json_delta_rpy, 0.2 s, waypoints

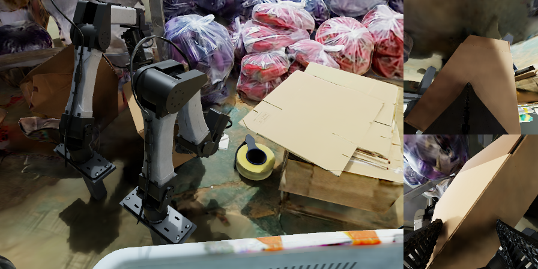R 278 -10 229, 34 86 -37, -58 -12 -81, 94. L 359 242 244, -18 -42 -89, 86 -51 6, 0. Camera -252 -512 929, 55 44 -71, 62 -79 0

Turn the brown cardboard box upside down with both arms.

{"right": {"position": {"x": -16.7, "y": -15.1, "z": 30.7}, "rotation": {"roll": -5.3, "pitch": -19.9, "yaw": 8.7}}, "left": {"position": {"x": -36.0, "y": -45.2, "z": 14.9}, "rotation": {"roll": -3.8, "pitch": 8.9, "yaw": 4.6}}}
